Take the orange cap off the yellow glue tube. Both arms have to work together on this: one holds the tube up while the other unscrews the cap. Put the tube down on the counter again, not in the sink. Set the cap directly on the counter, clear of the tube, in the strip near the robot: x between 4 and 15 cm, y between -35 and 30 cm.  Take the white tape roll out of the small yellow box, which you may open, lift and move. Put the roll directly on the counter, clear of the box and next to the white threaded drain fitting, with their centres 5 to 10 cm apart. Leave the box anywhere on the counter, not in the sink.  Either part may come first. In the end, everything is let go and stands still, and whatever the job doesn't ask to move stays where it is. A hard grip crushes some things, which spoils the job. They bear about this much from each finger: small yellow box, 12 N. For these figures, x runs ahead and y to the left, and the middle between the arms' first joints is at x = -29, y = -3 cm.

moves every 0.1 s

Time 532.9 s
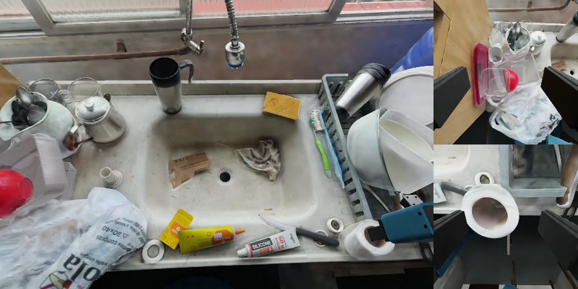C564 R595622260499600496600501504072e620604224 L390564276497581558600499507072e431563245

R497500501500501501500e500500500
R486501504501504505500e500500500 L502497502
R474501507502508510500e501501498 L502497502
R464499508501511514500e502501498 L501499501
R455495508500513518500e503500498
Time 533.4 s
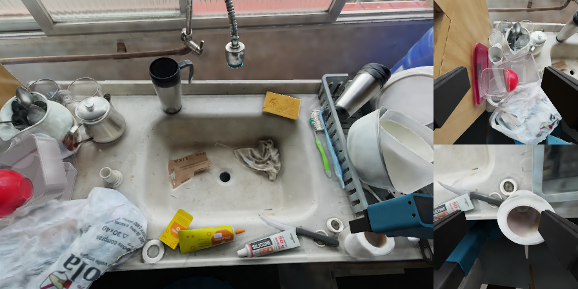C564 R583622263482598498598518490072e621604224 L390564276497581558600499507072e431563245

R450490507499515521500e504501497
R448485504496517522500e504501497
R448480502493517522500e504500498
R451475500492515522500e503500498
R458474499491513520500e503501498
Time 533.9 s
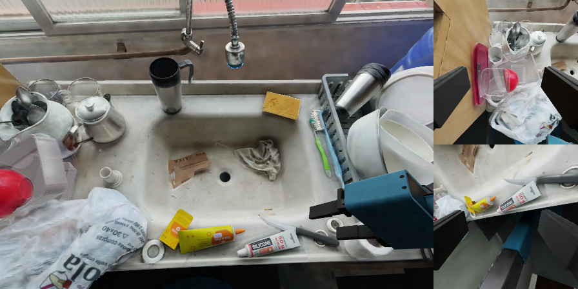C564 R556612264444583499576550458072e624604223 L391564276497581558600499507072e431563245

R466475498490511517500e503500498
R474479498492508513500e502501498
R485488498495505508500e500501498
R494496499498502503500e500501499
R498499499
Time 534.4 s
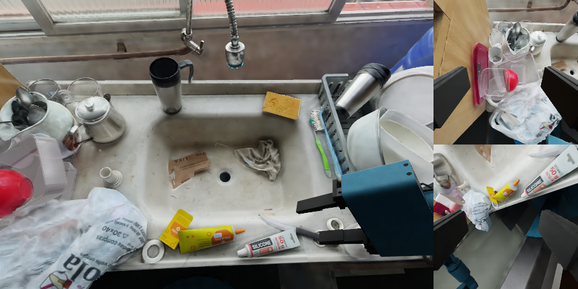C564 R547605263432573498562556445072e625604222 L391564276497581558600499507072e431563245

hold
R498499499
R498499500
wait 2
L500499501e500499500
L499499503e500499500
L498498506499500501500e500498501
L498496509498501502500e500497501
L497495512498501503500e500496501
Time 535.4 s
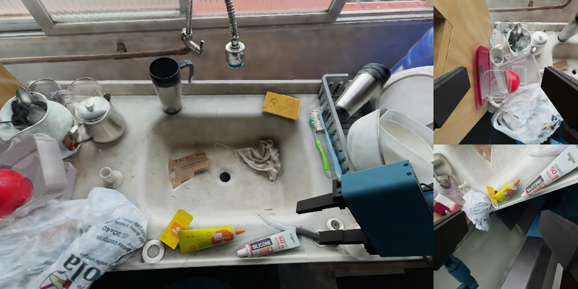C564 R547605263431573498562556445072e625604222 L390563279496582556600501506072e431562245

L496495515498501503500e501495501
L497494518498502504500e501494501
L497494521498502504500e501493502
L497493524498502505500e501492502
L499493527497503505500e501491502
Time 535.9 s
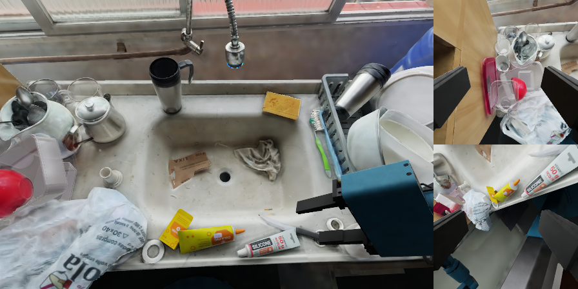C564 R547605263431573498562556445072e625604222 L387560290491584553600509503072e431559246

L500493530497504506500e501490502
L501493532497504506500e501490502
L503493534497504506500e501489502
L506494537498505507500e502488502
L509495539498506507500e502488502
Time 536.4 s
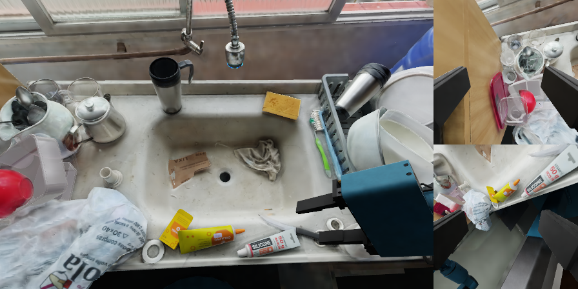C564 R547605263431573498562556445072e625604222 L388556309484585550597521494072e432553247

L513497540498507507500e501487502
L516498541498507507500e501486502
L519500542498508507500e502485502
L523502541499509507500e502485502
L528504540499509506500e502485501
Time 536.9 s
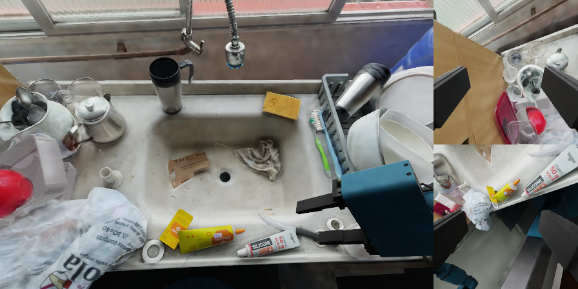C564 R547605263431573498562556445072e625604222 L397557332481585550592533479072e433546248

L532506539499510506500e501484502
L537509538499511506500e501484501
L541513535499512506500e501483501
L544515531499512505500e502483500
L547518527499512504500e501483500
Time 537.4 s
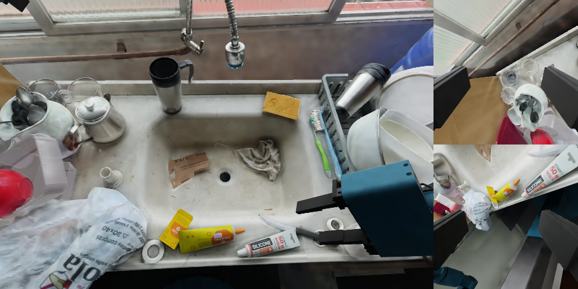C564 R547605263431573498562556445072e625604222 L417563352483584552581542460072e434538248

L551521522499513503500e501483500
L553524516499513503500e502484499
L555526510499513502500e502483499
L556529504498513501500e501483499
L558532497497514500500e501483499
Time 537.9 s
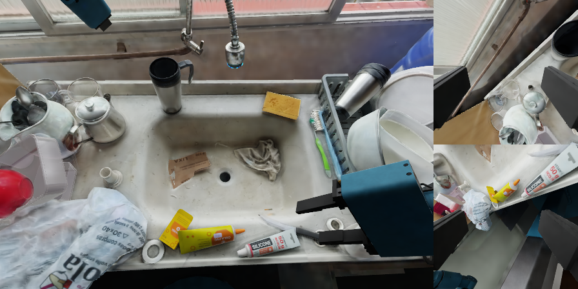C564 R547605263431573498562556445072e625604222 L448578359494585553568543440072e434529248

L555532491498514501500e503485498
L550532485498512501500e503487497
L556536476496513498500e503482497
L552536470496513498500e508480495
L541533469497511500500e504482496
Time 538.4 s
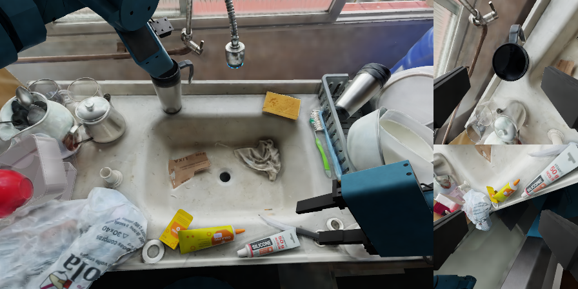C564 R547605263431573498562556445072e625604222 L475597349508587549552538424072e435520247

L541535460495512499500e503487497
L539534455494511498500e501486497
L533532452494510498500e501485496
L530531449494510497500e501485496
L524529447494509497500e501485496
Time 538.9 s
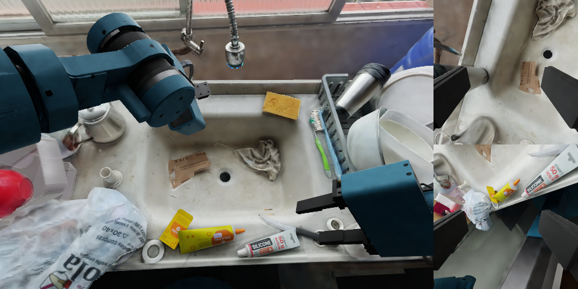C564 R547605263431573498562556445072e625604222 L495615325520591537537528411072e436514245

L519527446494508498500e501486496
L515525445494508498500e501488496
L512522445494507498500e501489496
L508519446493506498500e501489496
L505517447493506498500e501490496
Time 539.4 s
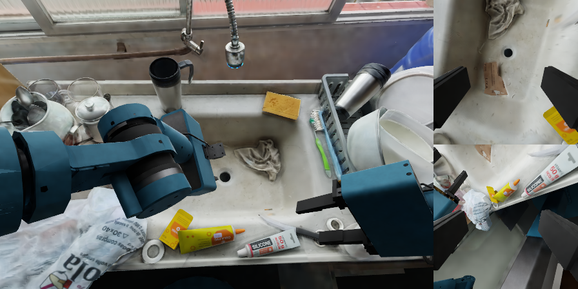C564 R547605263431573498562556445072e625604222 L503627296529593523526515405072e437508243

L502515451494505499500e501491496
L500513454495504499500e501492496
L498511456495504499500e501492497
L497509460495504499500e501493497
L497507466495503499500e501494497
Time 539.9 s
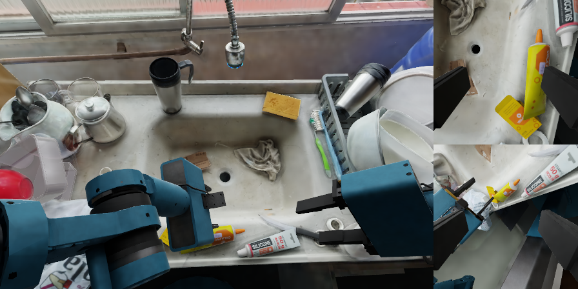C564 R547605263431573498562556445072e625604222 L504633273533594511519505402072e438504242

L496505470496502500500e500495498
L496503475497501500500e500495498
L497503480498502499500e500496498
L497502486498501500500e500498499
L498501492e500499499
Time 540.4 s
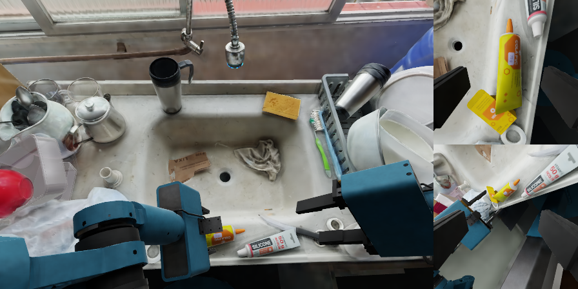C564 R547605263431573498562556445072e625604222 L503635262534594506517500401072e438502241

L500500497e500499500
hold
hold
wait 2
R497505499500500503493 L501505500500500500494
R494510500500500505493 L503511500500500500494
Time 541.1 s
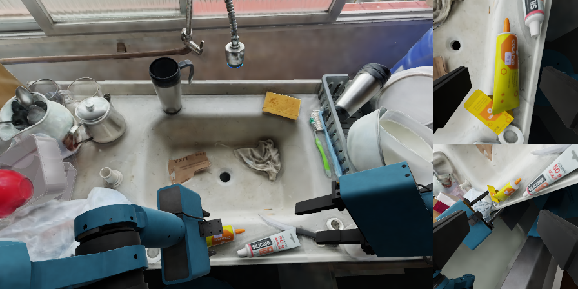C564 R546606263429571498560558445068e625606220 L503636261533594506517500401069e438502241

R493513499500500505500 L504513500
R494512499500500504500 L503512500
R494511499499500504488 L503512500500500500495
R494510500499500505488 L503512500500500500495
R494510500500500504495 L503511500e499512504
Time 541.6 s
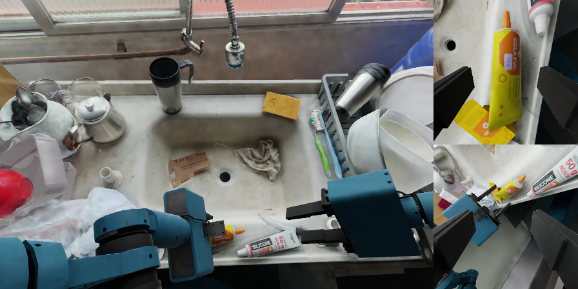C564 R542612263424565497555563445057e623611214 L505642262533594506517500401064e441508241

R495509499500500503500 L503510500e498512505
R496508499500500503500 L503509499
R496507500500500503500 L503508499
R496507500500500503500 L502507500
R496506500500500503500 L502506500
